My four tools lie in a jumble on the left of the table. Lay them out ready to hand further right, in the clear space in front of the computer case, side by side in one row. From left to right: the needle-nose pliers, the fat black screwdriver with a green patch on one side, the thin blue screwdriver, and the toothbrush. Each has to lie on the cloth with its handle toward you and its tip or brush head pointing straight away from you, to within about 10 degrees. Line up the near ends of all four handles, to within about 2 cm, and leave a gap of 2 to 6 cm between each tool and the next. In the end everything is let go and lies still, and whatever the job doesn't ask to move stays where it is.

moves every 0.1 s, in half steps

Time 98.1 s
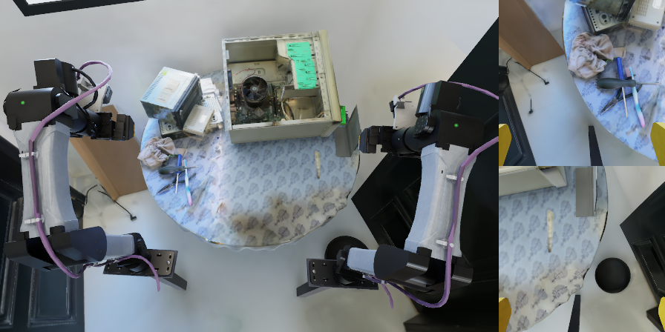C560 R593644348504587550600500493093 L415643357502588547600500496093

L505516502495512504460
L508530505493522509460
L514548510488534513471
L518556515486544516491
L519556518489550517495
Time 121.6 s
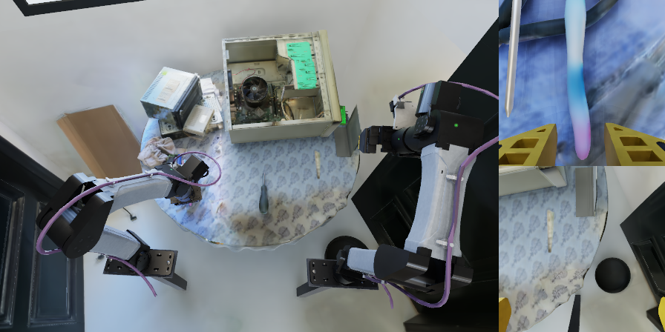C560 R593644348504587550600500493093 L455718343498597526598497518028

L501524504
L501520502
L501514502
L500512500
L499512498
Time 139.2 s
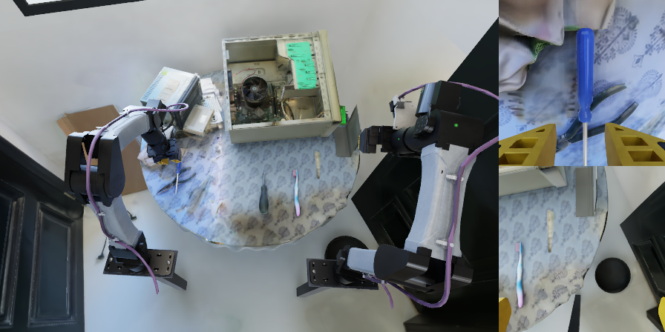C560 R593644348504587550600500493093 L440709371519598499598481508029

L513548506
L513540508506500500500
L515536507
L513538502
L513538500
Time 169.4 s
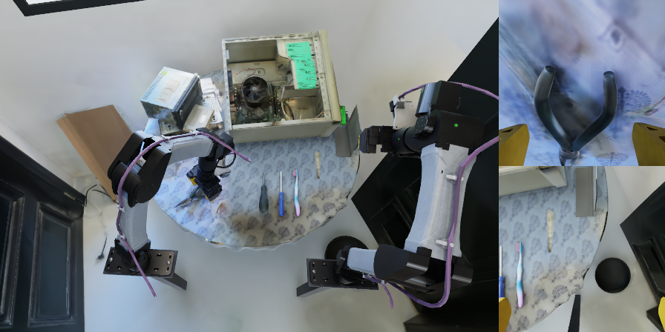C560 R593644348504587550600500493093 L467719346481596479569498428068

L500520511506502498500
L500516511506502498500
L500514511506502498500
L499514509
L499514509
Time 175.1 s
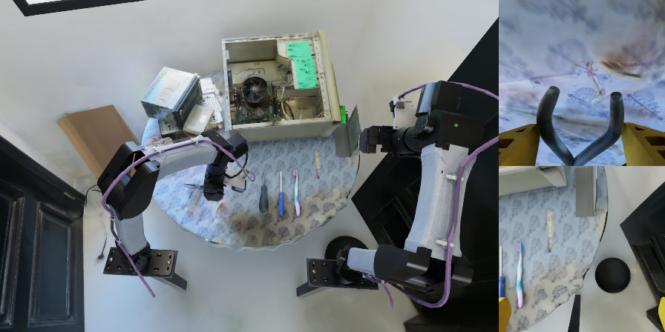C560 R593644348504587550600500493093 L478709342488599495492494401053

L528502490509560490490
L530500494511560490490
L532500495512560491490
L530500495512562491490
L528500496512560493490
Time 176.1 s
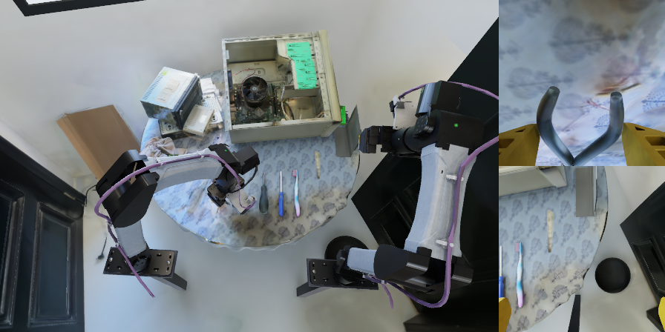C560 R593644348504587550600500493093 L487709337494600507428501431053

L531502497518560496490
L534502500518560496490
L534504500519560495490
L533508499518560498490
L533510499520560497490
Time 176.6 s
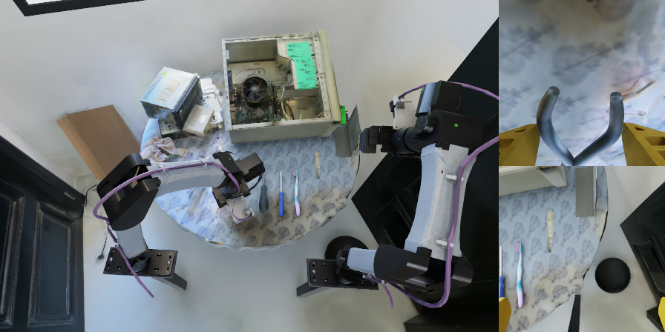C560 R593644348504587550600500493093 L492710335498599514408504461053

L536510500520560497490
L534520500521558499490
L534524500521556499490
L527524503518542498490
L521528505514528497490
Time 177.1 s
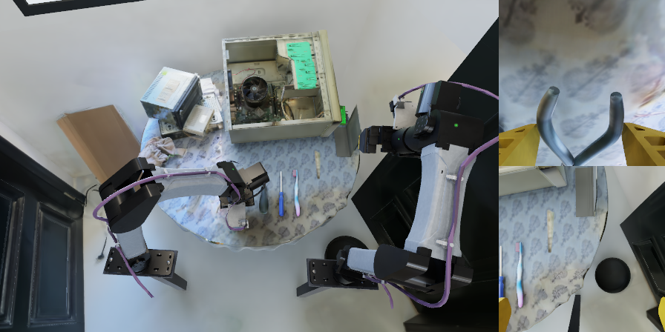C560 R593644348504587550600500493093 L496713334502598521400504492053

L516530509511516496490
L512532509509512497490
L511536507508510497490
L510538505506508498490
L508540504506506498490
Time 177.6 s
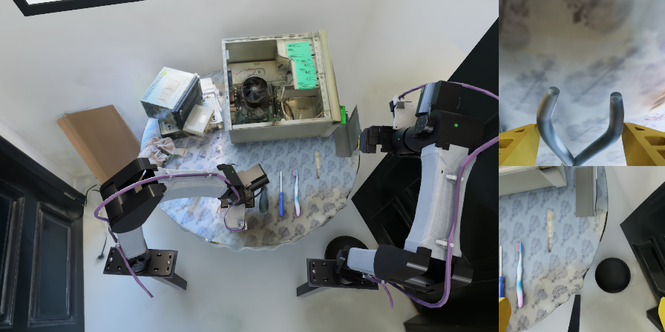C560 R593644348504587550600500493093 L497715335504597523400505498053

L505542502504504501490
L505536502
L505530502
L505524502
L505520502
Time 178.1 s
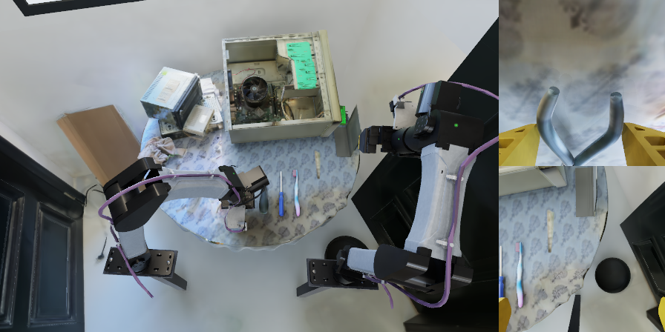C560 R593644348504587550600500493093 L497717335504597523400505499053

L504520501
L504522501
L503520501
L501514502
L503504503
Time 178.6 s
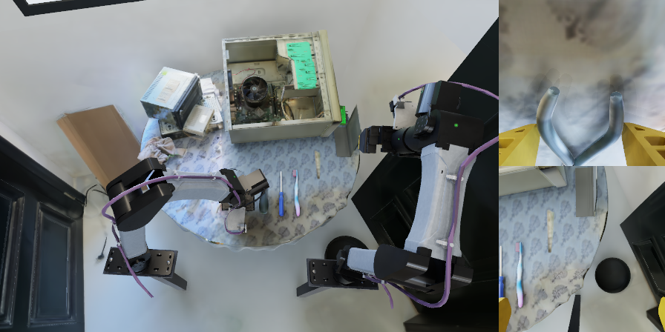C560 R593644348504587550600500493093 L497720335504597524400504500053

L503498503
hold
hold
hold
hold
L499500498500500500514
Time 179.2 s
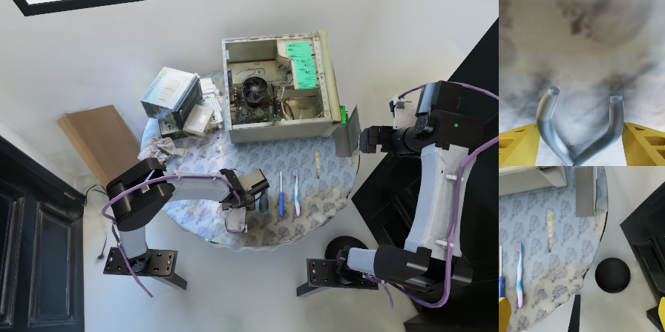C560 R593644348504587550600500493093 L497720335505597525400505500053

L499500498500500500510
L499500498500500500509
hold
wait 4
L498484494
L497466491
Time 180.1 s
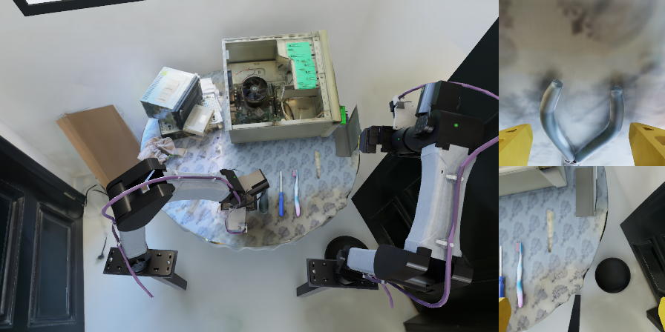C560 R593644348504587550600500493093 L498720335505597526400505500063

L495436485
L490406478
L463384486494486496500
L438376495488472496500
L413400502480460499500
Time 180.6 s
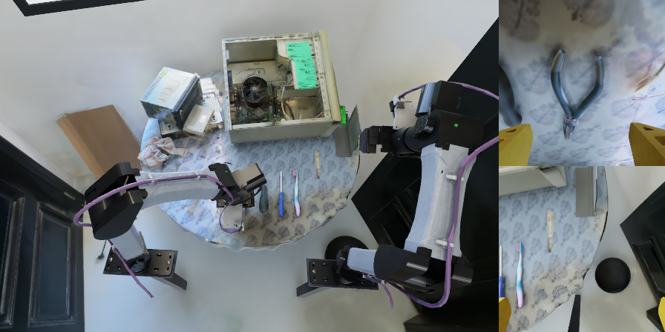C560 R593644348504587550600500493093 L494705333506596526400508497063

L401424504475456501500
L416450498475462501500
L421456494475462501500
L421456494474460499500
L433458497478466497500
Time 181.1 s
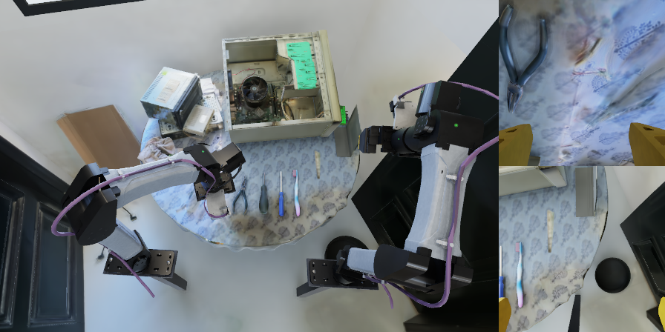C560 R593644348504587550600500493093 L477698336499599516404503472063

L437454497480466497500
L447456494482470496500
L447458496482470496500
L461464493485476495500
L469464490487480494500
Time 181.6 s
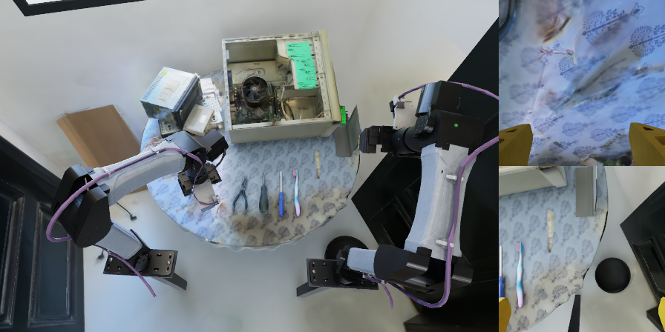C560 R593644348504587550600500493093 L468695338496600508410500457063

L474466488487482494500
L473464491490482495500
L476466492490482495500
L480466492492484495500
L482468492492486495500
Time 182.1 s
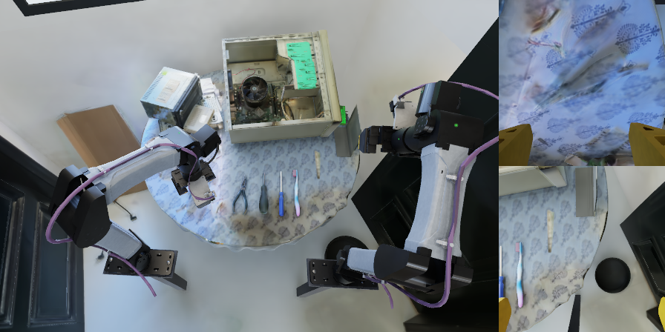C560 R593644348504587550600500493093 L463694339495600505413498450063

L482468492492486495500
L482468492492486495500
L486468490492488495500
L491470488494490494500
L497472486494492494500
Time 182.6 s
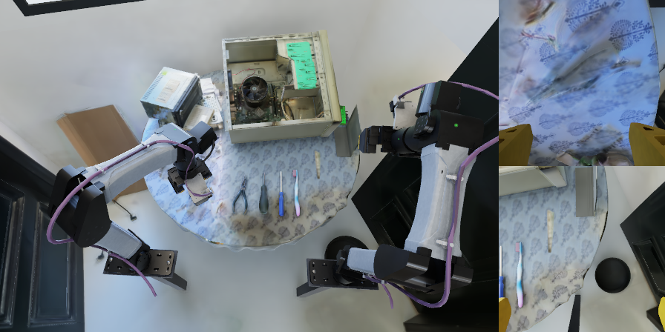C560 R593644348504587550600500493093 L461693339494600503415497447063

L498474488495492493500
L498474488495492493500
L498474488495492493500
L498476490496494495500
L499486492497496497500
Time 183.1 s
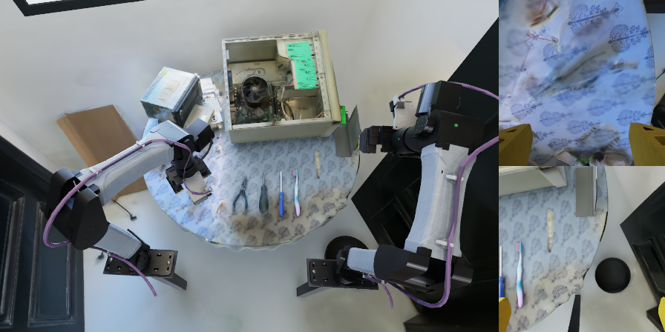C560 R593644348504587550600500493093 L461690338497600502416499445063

L498496494
L497502497
hold
hold
hold
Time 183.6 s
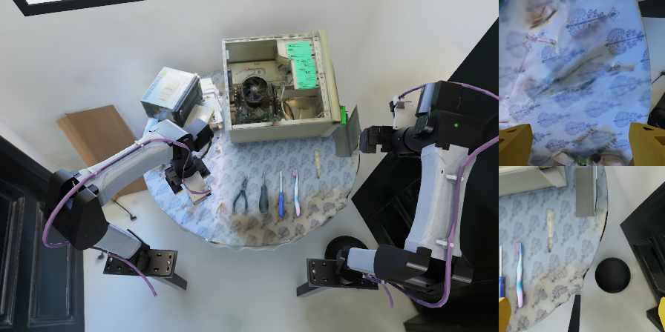C560 R593644348504587550600500493093 L461689338497600500417498444063

hold
hold
hold
hold
hold
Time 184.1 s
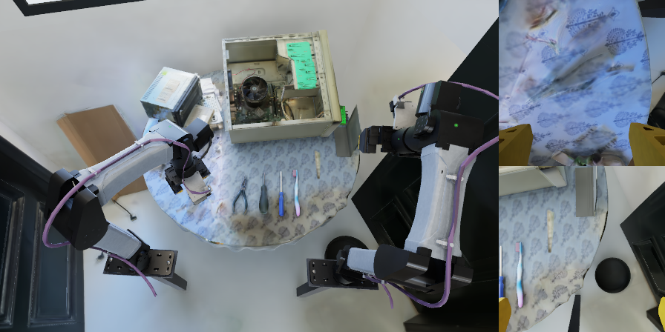C560 R593644348504587550600500493093 L461689338497600500417498444063

hold
hold
hold
hold
hold
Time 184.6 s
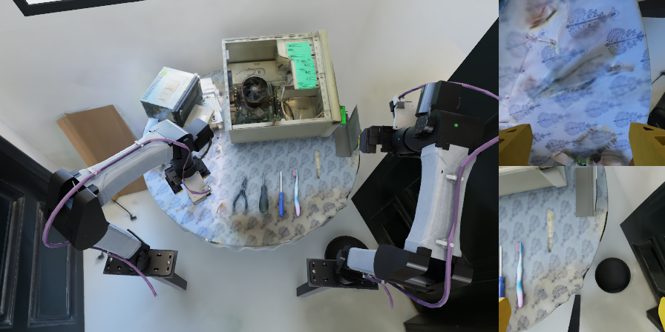C560 R593644348504587550600500493093 L461689338497600500417498444063

done
